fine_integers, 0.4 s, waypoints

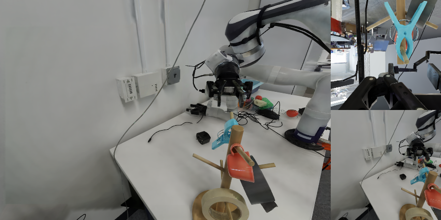R 606 106 348, -54 79 -31, -83 -56 1, 54. Camera 442 468 517, 71 -54 -45, -63 -77 -6
60596,10642,34801,-19201,10236,14063,5362

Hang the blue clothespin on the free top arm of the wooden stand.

done
